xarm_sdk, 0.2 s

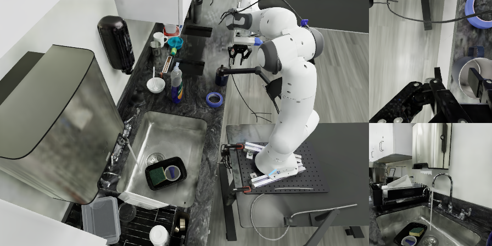R 125 -561 195, 4 26 -97, 99 -12 0, 41. Camera 469 470 1081, -1 -56 -83, -100 2 0
arm.set_servo_cartesian([124.7, -560.7, 194.8, 179.7, -14.9, 83.1])
arm.set_gripper_position(393)

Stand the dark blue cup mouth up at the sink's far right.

arm.set_servo_cartesian([142.4, -589.9, 172.2, 179.4, -15.2, 80.1])
arm.set_gripper_position(404)
